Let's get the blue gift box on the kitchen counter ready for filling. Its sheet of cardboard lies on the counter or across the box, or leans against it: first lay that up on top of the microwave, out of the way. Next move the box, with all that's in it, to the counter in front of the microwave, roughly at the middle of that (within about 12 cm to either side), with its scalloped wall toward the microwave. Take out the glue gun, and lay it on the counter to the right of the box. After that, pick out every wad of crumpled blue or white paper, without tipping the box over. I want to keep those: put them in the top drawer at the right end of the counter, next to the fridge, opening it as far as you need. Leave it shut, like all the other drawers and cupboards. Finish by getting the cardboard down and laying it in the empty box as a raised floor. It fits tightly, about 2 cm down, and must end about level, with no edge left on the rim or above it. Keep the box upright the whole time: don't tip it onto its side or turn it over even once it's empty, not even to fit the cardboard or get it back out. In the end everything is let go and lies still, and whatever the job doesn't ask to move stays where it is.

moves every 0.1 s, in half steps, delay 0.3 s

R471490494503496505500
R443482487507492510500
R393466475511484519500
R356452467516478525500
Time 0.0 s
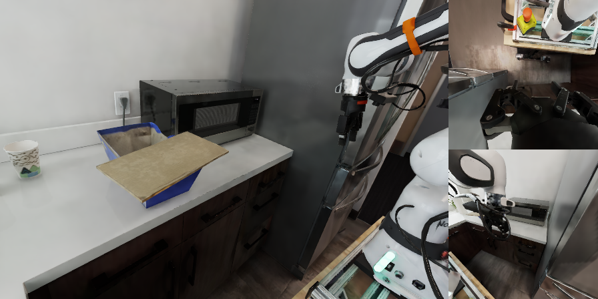C525 R618565426513598485424500435088e647457330

R332442458520476528500
R327440453522476532500
R329440453522476532500
R331442452522478532500
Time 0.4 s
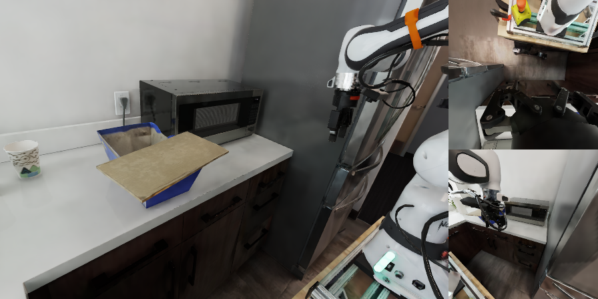C525 R603561423507599489429497429088e649459328

R332444454520478533500
R330444454519478531500
R331444456517478532500
R327440458517478532500
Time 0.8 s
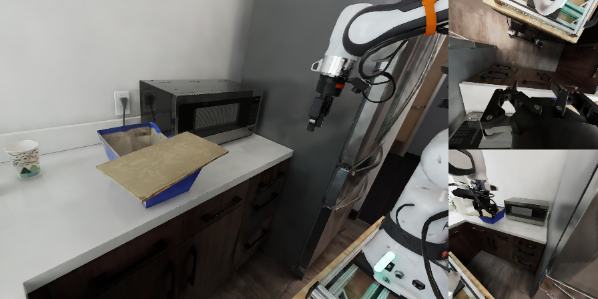C525 R574551416490600500442495418088e656461327

R326438461516478530500
R323440462516478528500
R319442464516478528500
R315444464514476529500
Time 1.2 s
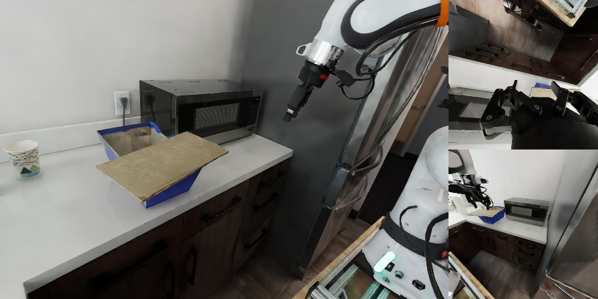C525 R549543409473596508455495411088e657461330

R317446465513476527500
R320446466513476527500
R349456476510480522500
R379466482508482516500
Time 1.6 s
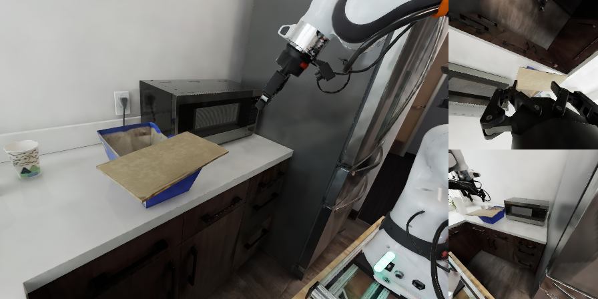C525 R527535404460591513465498406088e654458336

R421478493504488509500
R451486499503492505500
R472488502502494504500
R480488500
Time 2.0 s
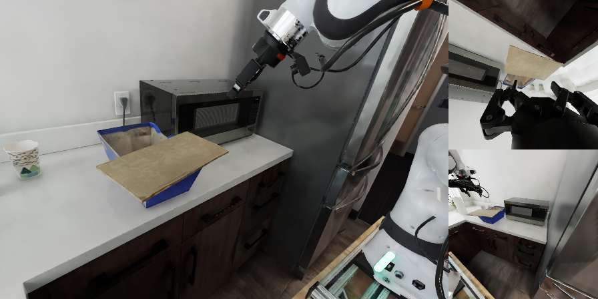C525 R507529399449585514473500404088e646455342

R484490499
R484490499
R487494500
R488496499
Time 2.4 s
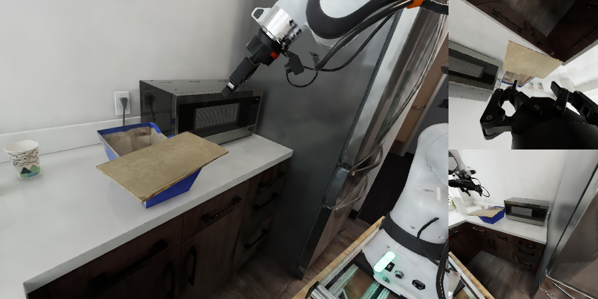C525 R504529399448585514475500403088e643454343

R494500501
hold
hold
hold
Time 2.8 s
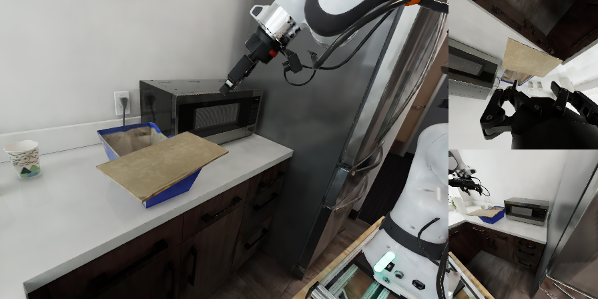C525 R502528399447584513476500403088e642454344

hold
hold
R512522503485504501460
R522544505470506501460
R540586510445508502460
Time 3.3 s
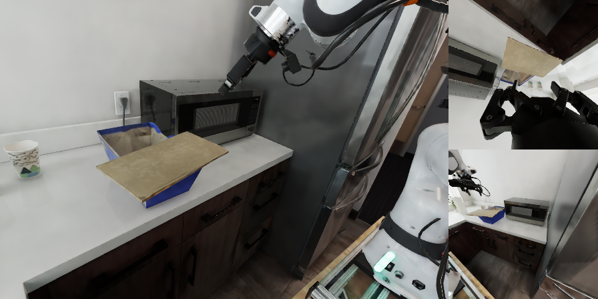C525 R502528399447584513476500403088e642454345

R553620510427510499466
R554634506413512499475
R546634498409512499485
R529622486412514511494
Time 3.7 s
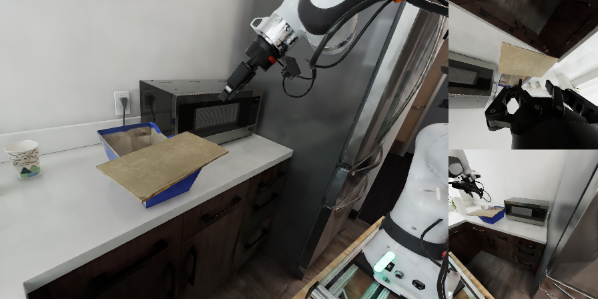C525 R505537401445583496472477407055e640453350

R516612482418520519500
R501604475428528534500
R495600471436538543500
R490594465440544551500
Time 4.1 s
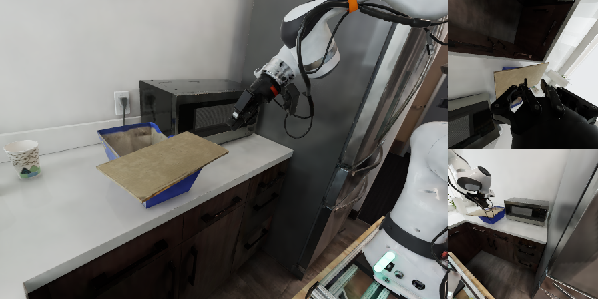C525 R511554401440573467468441426040e633453359

R486588460443546552500
R479580461447546552500
R476574463449544551500
R478560468459536539500
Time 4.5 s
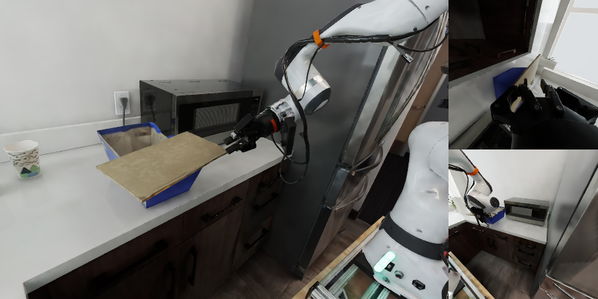C525 R509568397418543461474413459040e619455366

R484550475468526531500
R491528480480514518500
R496508486487506510500
R498492492492502506500
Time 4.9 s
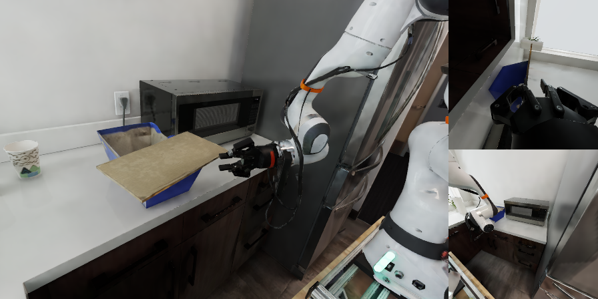C525 R505579392404512476491401486040e599461371

R500482496494500505500
R499480494494498505500
R500480491494498505500
R503484492494498505500
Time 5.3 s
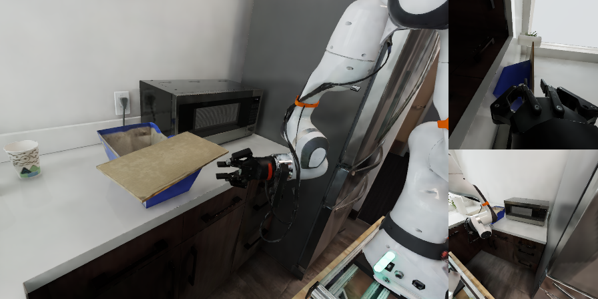C525 R504584391402507480494401491040e590465372

R504488494495498503500
R505492496
R505494496
R506496495
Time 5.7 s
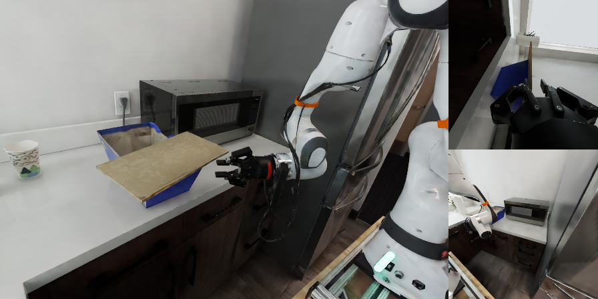C525 R503582391402504480497400492040e590465373

R505496496
R505496496
R504496498
hold
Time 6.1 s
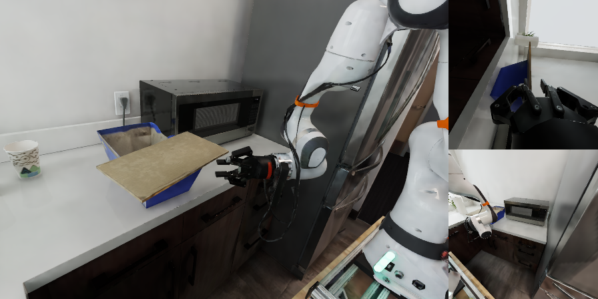C525 R504581390402504479497400493040e591465373

hold
hold
hold
hold
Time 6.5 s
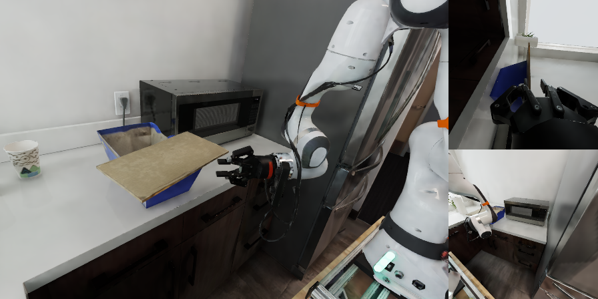C525 R504581390402504479497400494040e591465373

R480502509502496504500
R460502519504490509500
R435502526509482514500
R415510531510478517500
R415522522508482512500
R421532511504486505500
R432534497501490502500
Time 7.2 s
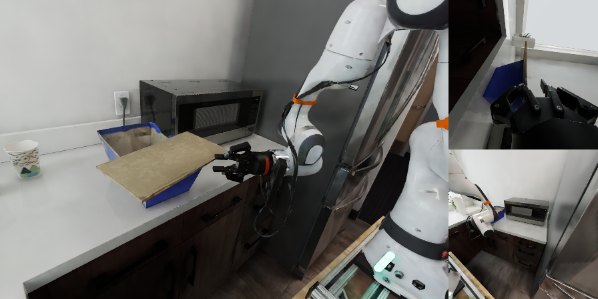C525 R499577393403498474504401491040e589467374

R438528492
R454524495
R465522501
R476522505
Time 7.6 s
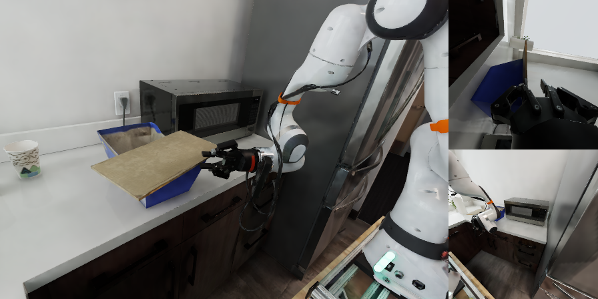C525 R490578393405496468507401489040e583471376

R479520508
R484518503499502498460
R489514501501500497460
R492508497502500499464
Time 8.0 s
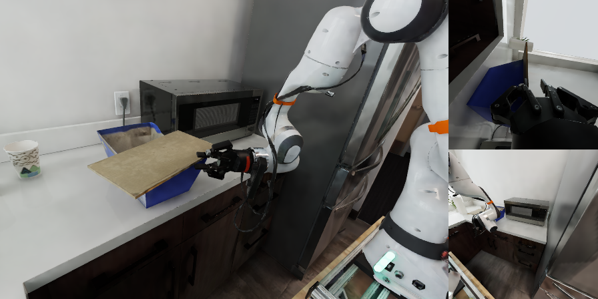C525 R487579393405496468508401490040e581473376

R496502497502500499473
R500498500500500500483
R503496501500500500492
R504496503500500500494
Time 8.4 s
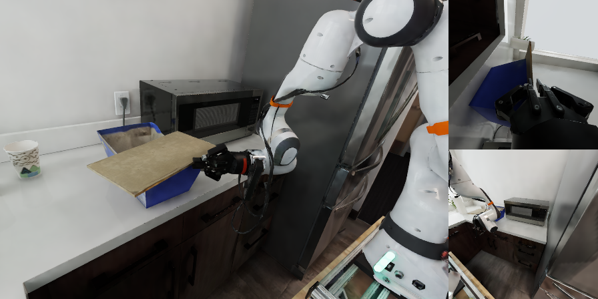C525 R486581393405496468507401490013e579474376

R504496503500500500494
R503496501500500500494
R503496501
R502496499
R502496499
R502496499
R502474499
R502452499
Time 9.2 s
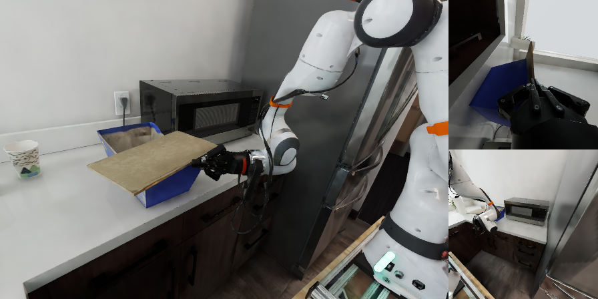C525 R485581393405497468507401490006e579474376

R501436497
R505430496
R509448491
R515468489
R516488488
R516500488
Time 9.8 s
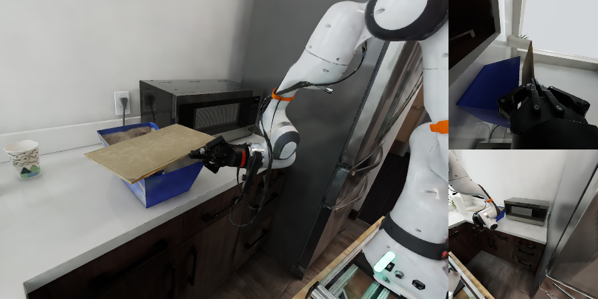C525 R484573395405495468509401490006e583471375

R513504490
R511502490
R510498493
R506496495
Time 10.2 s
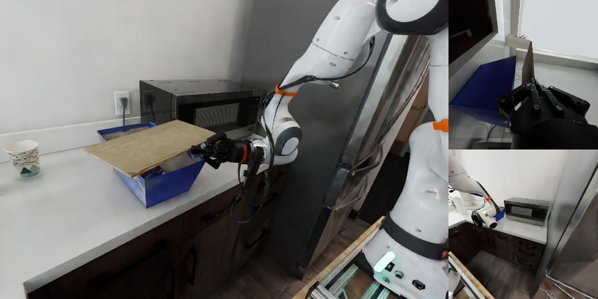C525 R484571394405495469508401490006e586468374

R504496498
hold
hold
hold
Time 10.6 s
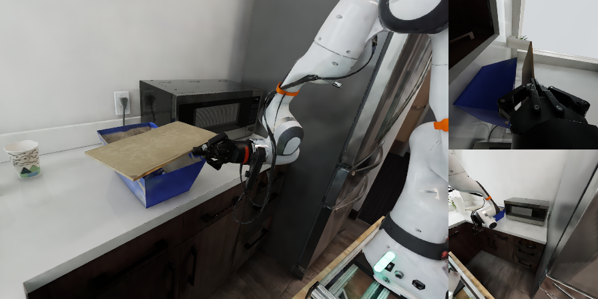C525 R486571393405496468507401490006e587468373

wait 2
R509478518500504500495
R517454536
R532416567497510499495
R544384592495512498495
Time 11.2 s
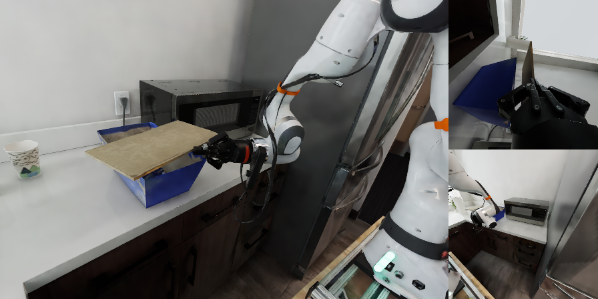C525 R486570393405497468507401490006e588467373

R551368613492516497495
R554366623490516498495
R551380635490516498495
R544398640490514498495
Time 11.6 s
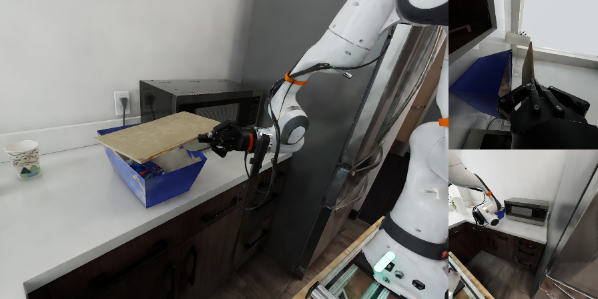C525 R489561403404498472505401489006e596463373

R532424655490512498495
R519446666492510497495
R508468676492508497495
R499486680494506496495
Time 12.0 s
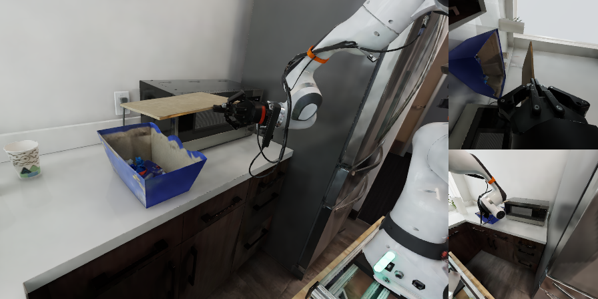C525 R498541427402497482504400493006e610457372

R490504684494504496495
R484518687494502496495
R481528688492500497495
R478532692492500497495
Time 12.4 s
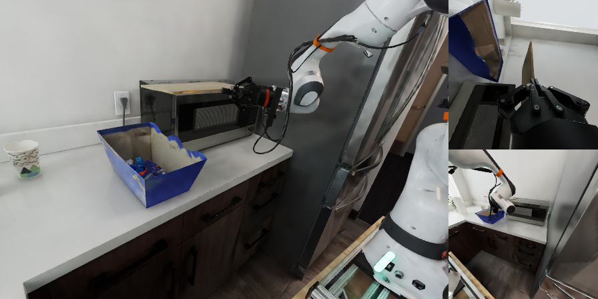C525 R502534449401498489503400494006e610459376

R474538678493500499495
R470542665492498502495
R464552625493496503495
R460560592494494505495
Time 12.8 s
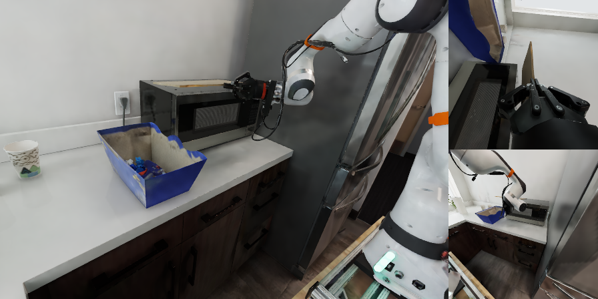C525 R504534476400501494499400496006e600466386

R457566563495494504495
R458566547494494507495
R469550532494494507495
R478536524494494507495
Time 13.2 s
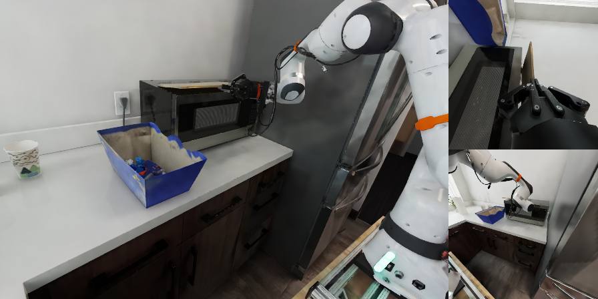C525 R501540495400503496498400497006e592477397

R486522518494494505530
R491514513494496505530
R492514511494496505527
R493514508495496504518
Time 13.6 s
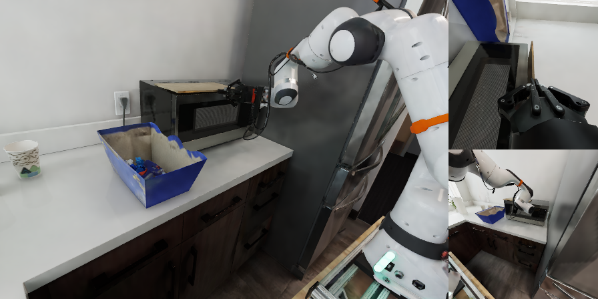C525 R498545497400502495498400497008e589482401

R493514508496496506509
R494510507498498505500
R497506504
hold
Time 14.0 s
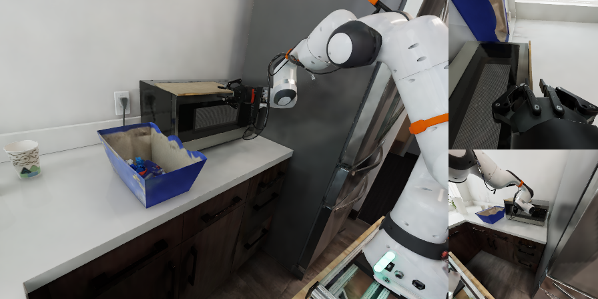C525 R497546498400502494498400498035e589484402

R499494498
R499492498
R501494497
R501498497
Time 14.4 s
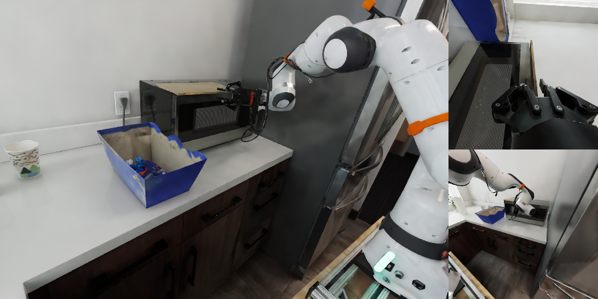C525 R497548499400500493500400499035e588486404

R503498496
R503498496
hold
R503498496
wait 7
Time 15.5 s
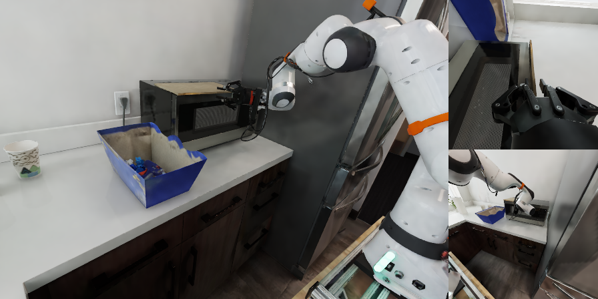C525 R497547499400500493501400499035e588486404

hold
hold
R497502499
hold
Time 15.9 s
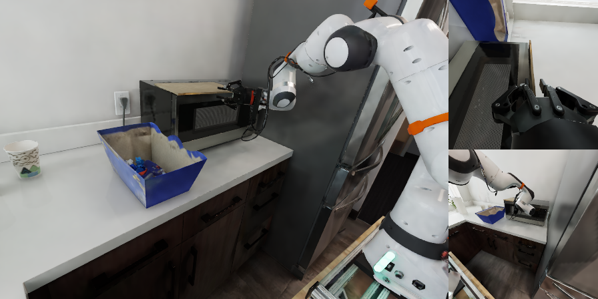C525 R497546499400499494501400499035e588486403

hold
hold
hold
R529502504
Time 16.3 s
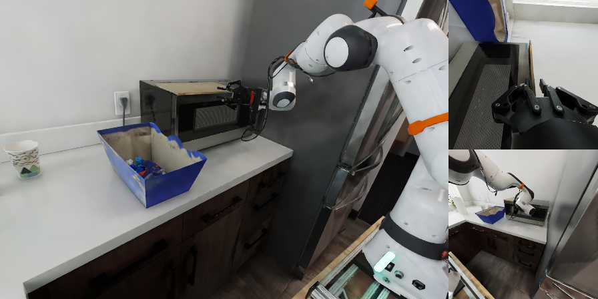C525 R497547498400499494501400499035e589485403

R558502506
R580502495497498493505
R592498479493496490505
R555492434478490473500
R517488395462488458500
R475486359450488442500
R452484337445488431500
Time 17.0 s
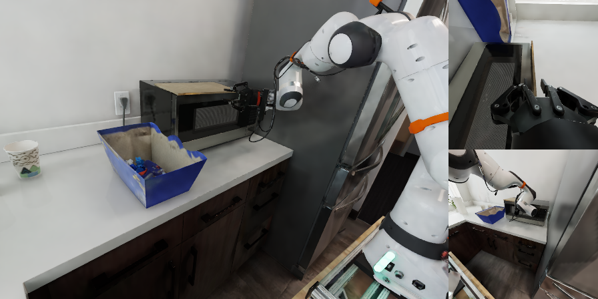C525 R506549498400504494495400501040e591482402

R446486326443490425500
R453490330442492424500
R466496339442492424500
R474504351441494422500
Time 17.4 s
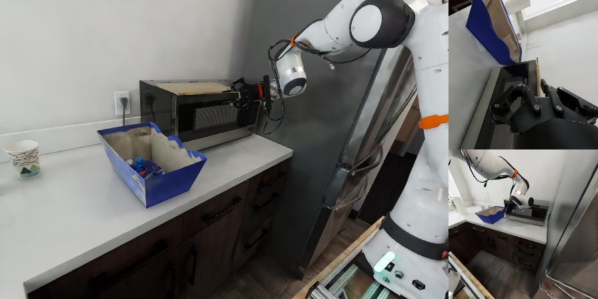C525 R501547475408534479461411525040e595470389

R483512362452502421500
R486518372464508420500
R494520379492520418500
R501522385516530417500
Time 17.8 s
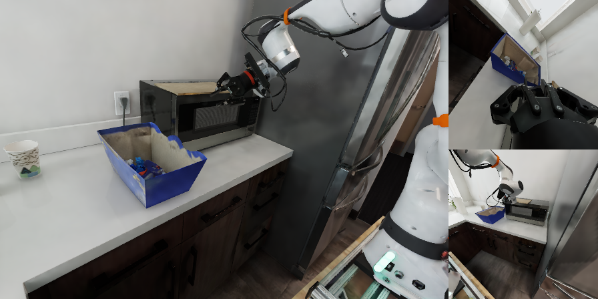C525 R495546451426555463433438542040e598464379

R506526382530536419500
R512528377537538423500
R504542378538538440500
R495554387540538454500
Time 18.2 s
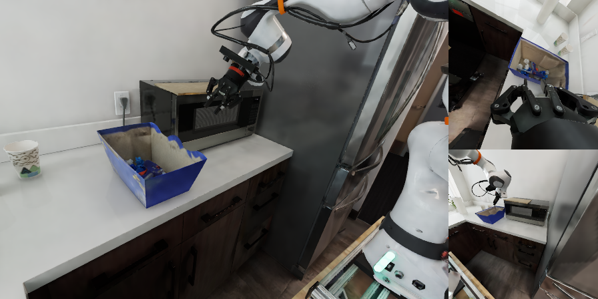C525 R493551430457585469417477550040e602460370

R479568390540536477500
R466576392541534494500
R457578394539530504500
R452578394539528508500
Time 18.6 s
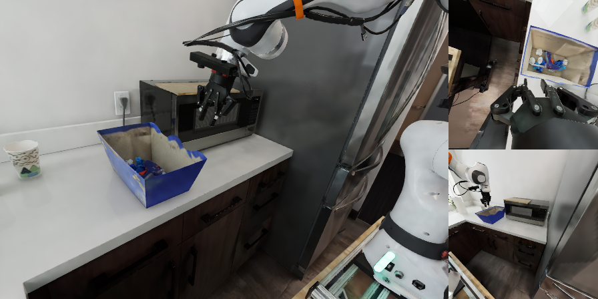C525 R491556412478597491420487559040e606457363

R458564420530524508500
R461556445525520506500
R473538484515516504500
R483524510510512502500
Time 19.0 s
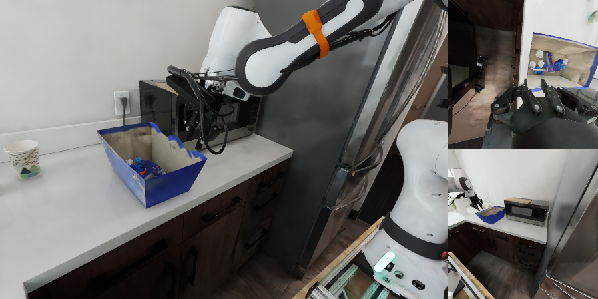C525 R484568390477596517429471564040e604457358

R489514523504510500500
R492508526504508498500
R492506526504508498500
R492506526504508498500
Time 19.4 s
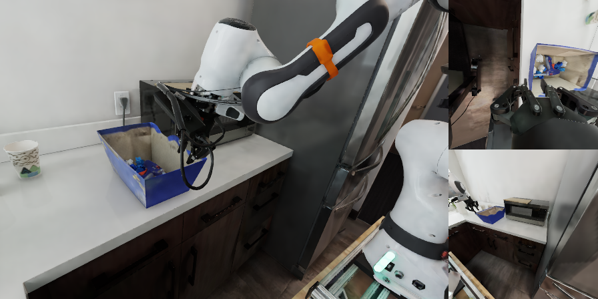C525 R481572384475594522432467565040e601457356

R491506524504506498500
R491506518
R492504511
R495502504
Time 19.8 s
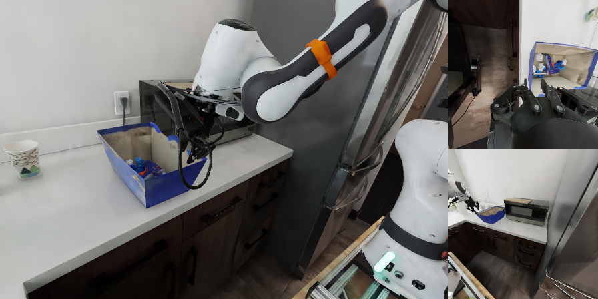C525 R481572386476594523434466567040e601458356

hold
hold
R504498500
R506498499
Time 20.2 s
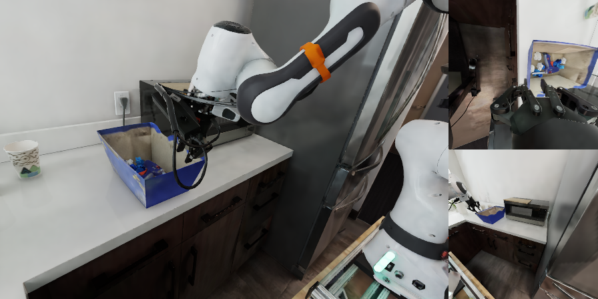C525 R480573388476594525434466567040e599458356

R506498499
R506498499
R504498498
R504498498
R504498498
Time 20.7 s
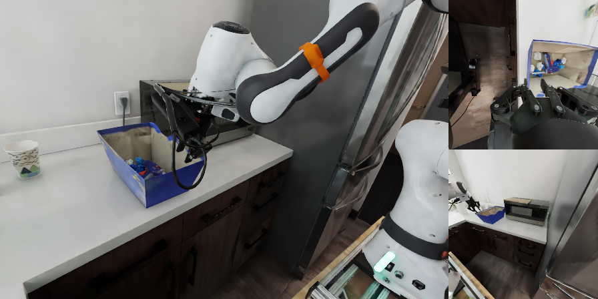C525 R480573388476594525434466567040e599458356

R504496498
R503496496
R503496496
R501498497
R502498499
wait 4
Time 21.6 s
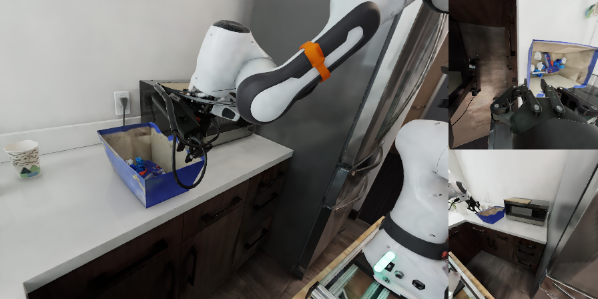C525 R480573388477594525434466567040e599458356

R495522503
R490542507
R481568511
R470590516500502500500
R464592517
R459586517
R459570515
R458558513
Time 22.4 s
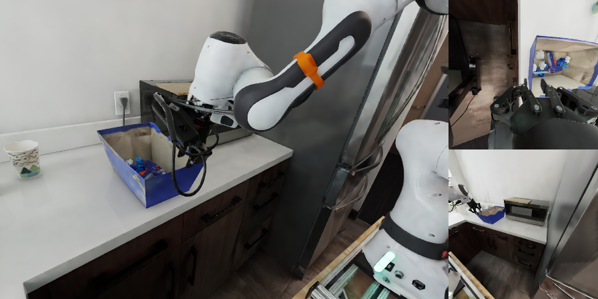C525 R480581390479594525434467567040e594461355

R462540509499500507500
R468526506499498507500
R473516504498498505500
R475510503
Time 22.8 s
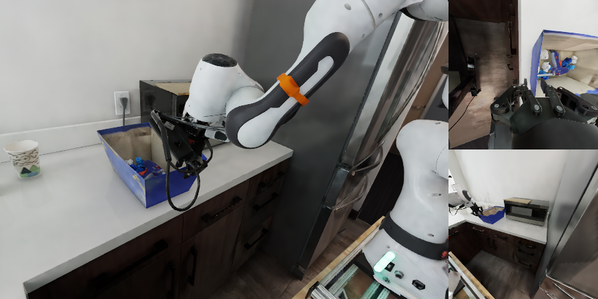C525 R479589391480595526434467568040e588464355

R477508502498498505460
R478510504500498504460
R482510504500498504463
R486510504501498502473
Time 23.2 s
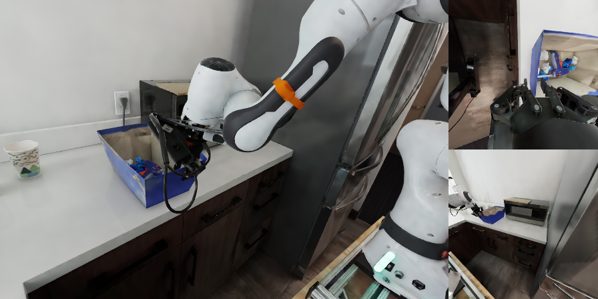C525 R477590391479594525434467568039e586465355

R493506503500500500483
R496502502500500500492
R501500502500500500495
R501500502500500500495
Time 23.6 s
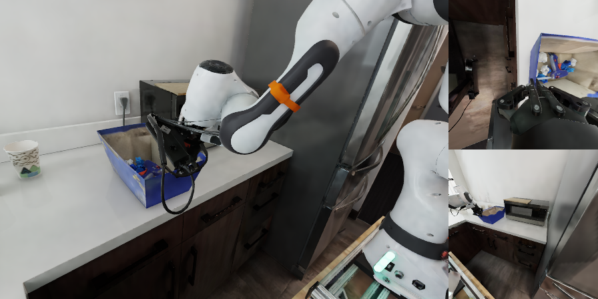C525 R475592392477594525435466568005e584466355

R501500502500500500495
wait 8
R523500507500494500495
R548500513500488500495
R577500519500480500495
R605500521499476498495
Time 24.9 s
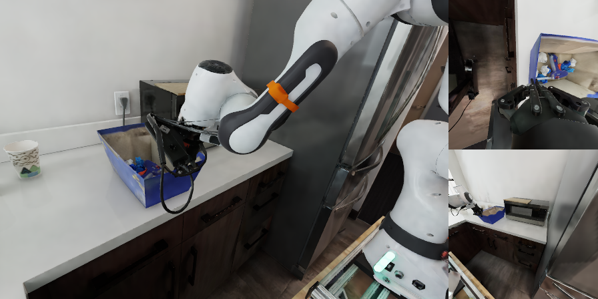C525 R475592392477594525434466567005e584466355

R626500522498474496495
R638500521498472496495
R642500519498472496495
R642500515498470496495
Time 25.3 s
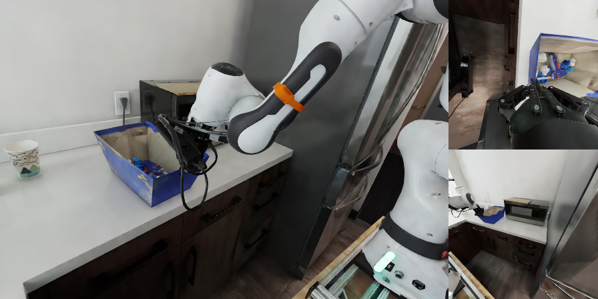C525 R480592396473593523429465560005e587464357

R637498515496470495495
R635500514496468495495
R628498519496468495495
R625498521496468495495
